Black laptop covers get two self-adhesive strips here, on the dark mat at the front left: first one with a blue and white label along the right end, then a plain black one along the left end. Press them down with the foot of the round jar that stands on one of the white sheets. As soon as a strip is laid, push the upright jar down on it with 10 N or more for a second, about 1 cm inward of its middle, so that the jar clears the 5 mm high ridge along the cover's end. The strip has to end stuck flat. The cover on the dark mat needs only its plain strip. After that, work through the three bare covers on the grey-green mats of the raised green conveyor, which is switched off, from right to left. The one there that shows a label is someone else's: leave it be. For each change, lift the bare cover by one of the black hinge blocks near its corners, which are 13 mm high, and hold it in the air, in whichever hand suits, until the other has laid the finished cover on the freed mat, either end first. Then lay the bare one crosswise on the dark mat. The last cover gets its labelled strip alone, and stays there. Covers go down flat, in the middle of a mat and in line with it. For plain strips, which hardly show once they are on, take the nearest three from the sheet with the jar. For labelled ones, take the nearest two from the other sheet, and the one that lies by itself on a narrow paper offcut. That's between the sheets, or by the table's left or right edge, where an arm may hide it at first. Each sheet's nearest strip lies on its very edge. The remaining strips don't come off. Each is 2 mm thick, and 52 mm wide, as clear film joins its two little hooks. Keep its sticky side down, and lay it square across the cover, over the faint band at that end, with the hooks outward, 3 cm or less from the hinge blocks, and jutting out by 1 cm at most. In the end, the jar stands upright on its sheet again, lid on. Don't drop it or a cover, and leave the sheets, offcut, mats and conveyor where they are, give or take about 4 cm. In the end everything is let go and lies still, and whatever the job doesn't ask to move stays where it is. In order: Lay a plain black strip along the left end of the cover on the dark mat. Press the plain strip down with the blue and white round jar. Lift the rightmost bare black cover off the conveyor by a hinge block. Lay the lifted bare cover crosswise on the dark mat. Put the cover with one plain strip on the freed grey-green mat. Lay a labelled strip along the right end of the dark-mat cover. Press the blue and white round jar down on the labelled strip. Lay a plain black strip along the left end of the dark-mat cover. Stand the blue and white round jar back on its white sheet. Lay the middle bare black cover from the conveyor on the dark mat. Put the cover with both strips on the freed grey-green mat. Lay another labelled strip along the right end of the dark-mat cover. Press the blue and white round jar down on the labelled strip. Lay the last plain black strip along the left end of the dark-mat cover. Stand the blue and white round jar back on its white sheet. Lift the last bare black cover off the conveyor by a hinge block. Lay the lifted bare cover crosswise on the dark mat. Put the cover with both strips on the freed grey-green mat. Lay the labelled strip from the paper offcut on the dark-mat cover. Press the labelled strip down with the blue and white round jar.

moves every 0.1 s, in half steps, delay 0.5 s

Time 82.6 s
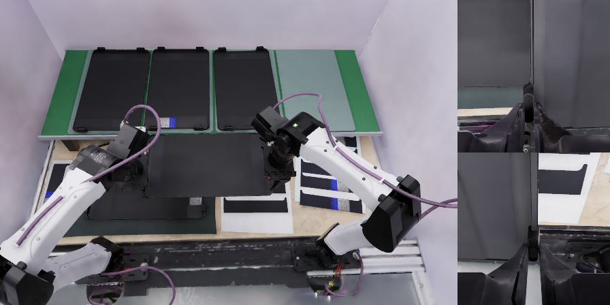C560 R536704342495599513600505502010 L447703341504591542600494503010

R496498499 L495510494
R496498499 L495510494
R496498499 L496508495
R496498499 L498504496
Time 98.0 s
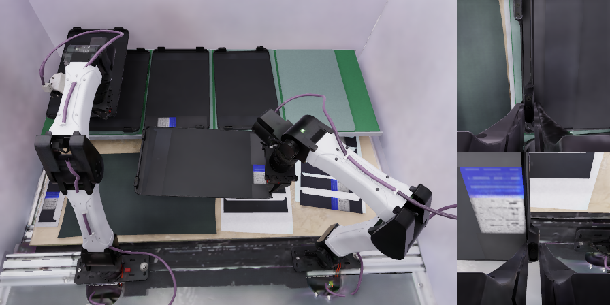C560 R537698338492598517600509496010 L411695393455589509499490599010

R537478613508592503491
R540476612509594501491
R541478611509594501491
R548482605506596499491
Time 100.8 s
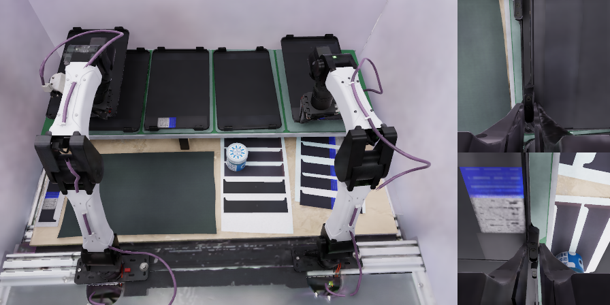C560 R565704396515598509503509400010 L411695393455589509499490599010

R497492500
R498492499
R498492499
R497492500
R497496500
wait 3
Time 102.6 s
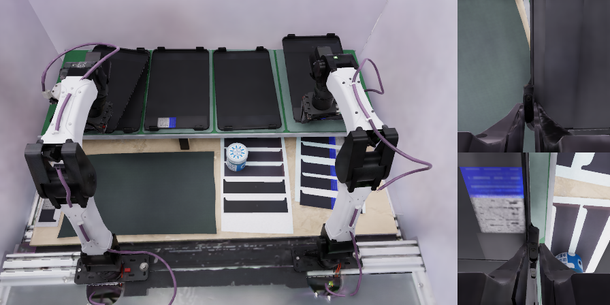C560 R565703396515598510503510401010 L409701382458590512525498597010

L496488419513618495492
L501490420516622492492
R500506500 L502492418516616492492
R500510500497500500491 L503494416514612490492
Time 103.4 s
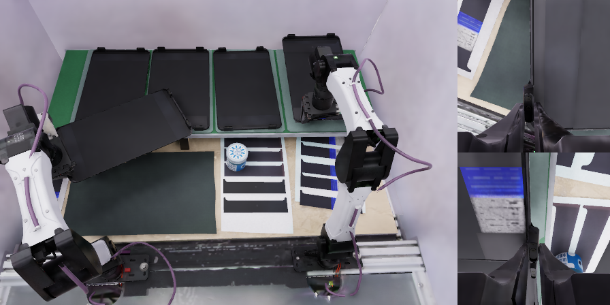C560 R565703396515598510503510401010 L396696345485591539591497542010

R498558499487500505491 L508584533521524495492
R500558497485500504491 L499600546524516500492
R501548498487500505491 L506612543523512499492
R501542498488500503491 L513614536519510494492
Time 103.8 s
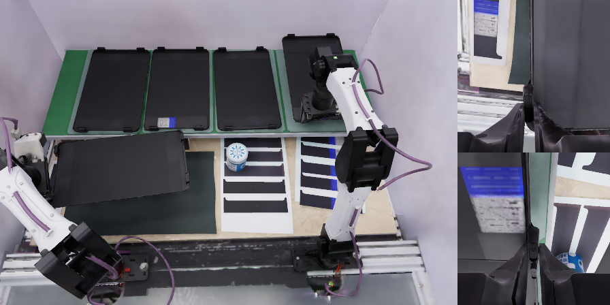C560 R565704396515598510503510401010 L388697329495591540599500512010

R502536497488500503491 L522590531517508490492
R501532496489500502491 L530570526515508486492
R501528496490500503491 L523534529514508488492
R501524496492500501491 L522516531514508488492
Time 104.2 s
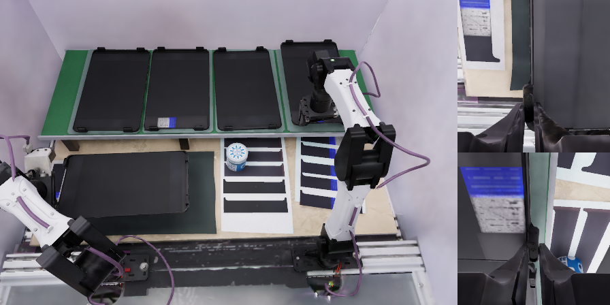C560 R565708396514599507503507400010 L388712328498592539600500507010

R502520494493498503491 L522504531514508488492
R502520494492498501491 L526502526513508485492
R502520494493500503491 L528502523512506484492
R501518496494498501491 L529504521512506484492
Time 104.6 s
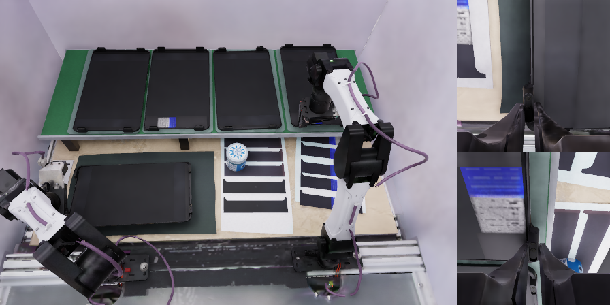C560 R565711396513599505502504400010 L389728327498592539600499507010

R499512494 L529502521512506484492
R499506494 L528500520512506487492
R499504494 L523498516511504488492
R499502494 L516498512509502491492
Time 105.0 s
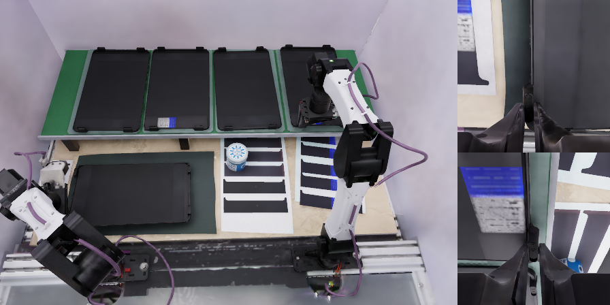C560 R565711396513599504502504400010 L388728328497592540600501506010

R499502494 L511496508505502493492
R499502494 L507498505
R499502494
R499500494
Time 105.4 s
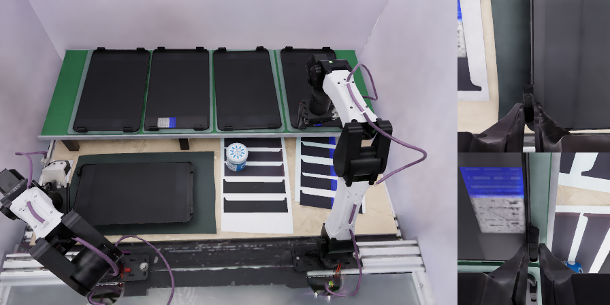C560 R565713396513599503502503400010 L390728330501591542600497504010

R499500494
R499500494
R499500494
R498500496
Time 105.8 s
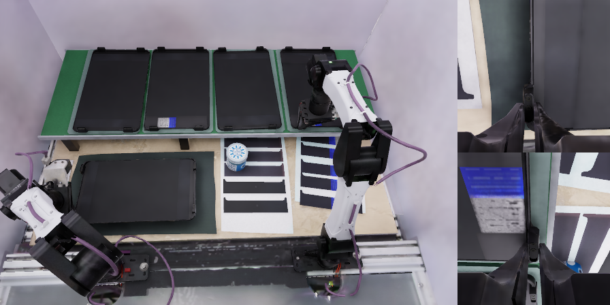C560 R565713396513599503502503400010 L392728331504589545600494502010

R498500496
R498500496 L497498498
L496498499
L496498499
R498498499 L496498499
R500498497 L496496499
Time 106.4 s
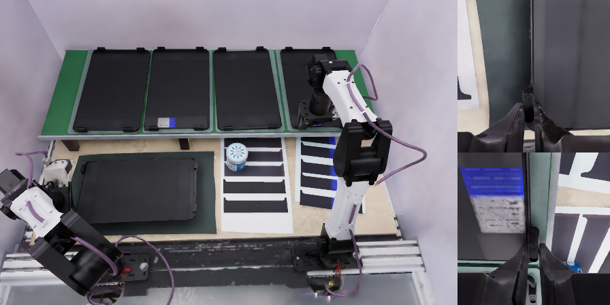C560 R565713396513599503503503400010 L392728331505589544600493503010

R501496498 L496498499
R501496496 L494500501
R500496497500500500514 L494508501
R500496497500500500510 L494516501
R500492497500500500509 L494528501499500504492
R502488497 L494538501500500507492
R502478497501504498506 L498544499498498506492
R504470498501504498506 L497542498497498508492
R503448502506504499513 L494534498497498510492
R503430507511504498509 L491528499496498512492
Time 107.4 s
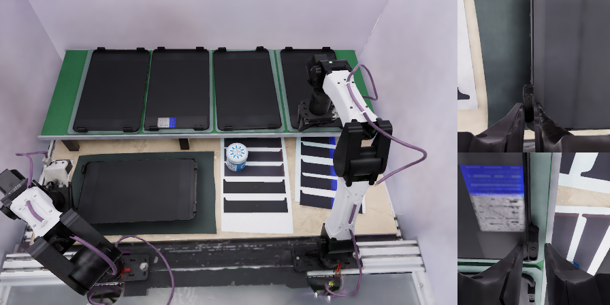C560 R565713396512599503504502400020 L392729331505589544600493503010

R503410507517504500506 L492522497497498510492
R503400502520504500500 L492520497496498509492
R504402498520504500500 L491516499497498508491
R504406498522504501500 L491514499497498508491
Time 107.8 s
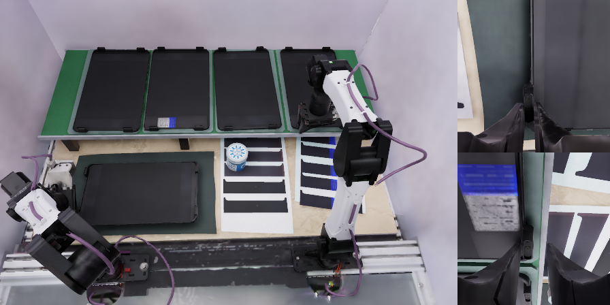C560 R565712395512599501504501400027 L393734331504590544600494502010

R503428495517504500500 L494514498498496506492
R503450495512504501500 L494514498498496506492
R504464498510504500500 L494512498498496506492
R503468502510504500500 L491506499498498506492
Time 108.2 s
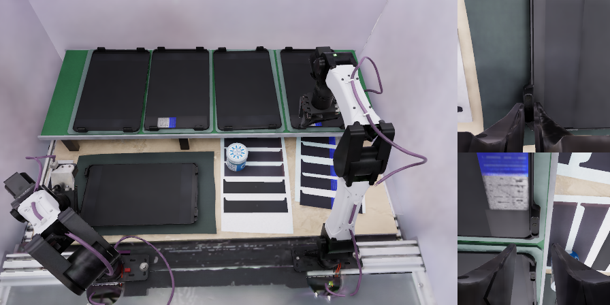C560 R565704396511599505504505400033 L393735331503590543600496502010

R504468505510504500500 L491506499
R504468505510504500500 L491506499
R505468503510504500500 L493506500
R503476502508504499500 L491506499
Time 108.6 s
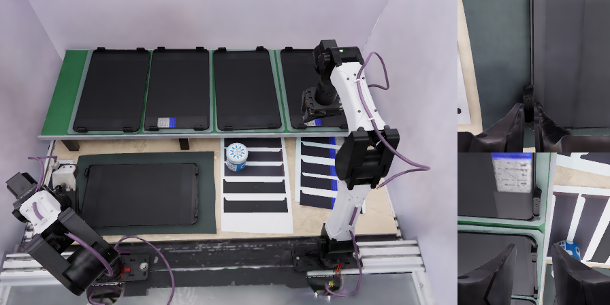C560 R565698395511599509504509400033 L393736331502590543600497502010

R504486501506504499500 L491506499
R503496502 L493504500
R505504503 L491504499
R505506503 L491506499
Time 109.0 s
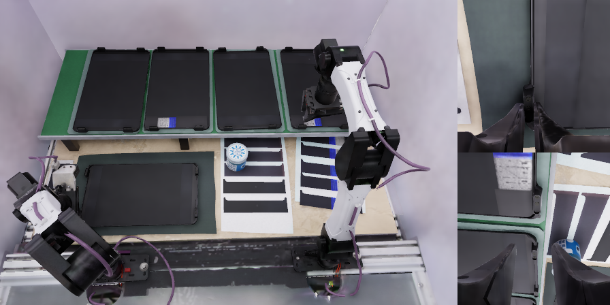C560 R565697396511599510504510401033 L393736331502590543600497502010

R503506502 L493506500
R503506502 L493504500
R502506501 L493504500
R502506501 L491504499
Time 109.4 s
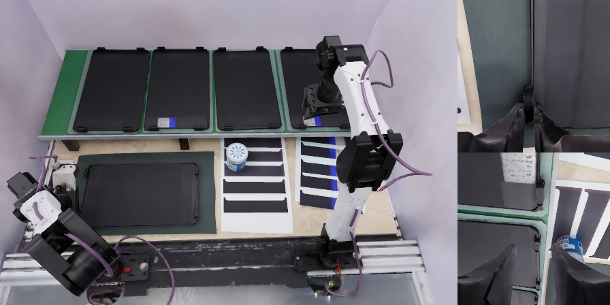C560 R565693395510599514504513401033 L393736331502591542600497503010

R502506501 L491506499
R500506500 L491504499
R500506500 L493506500
R502510494498478499500 L496502499
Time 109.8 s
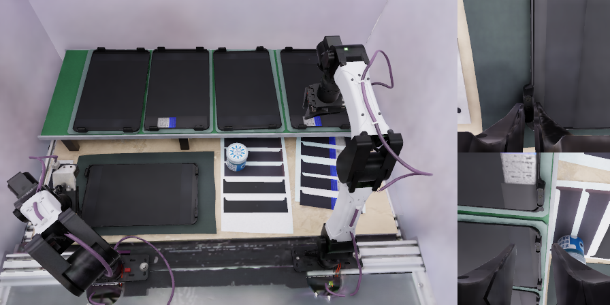C560 R565693395511598514502514401033 L393736331502591542600497503010

R504514491500458500500 L496500499500500503492
R514526473500418500509 L497498500500500500492
R523534457500386500509 L500496500
R527534441502368501514 L500496500500500500522
R530528438505362503508 L500496500500500500522
R531532436505360503512 L500492500500500500519
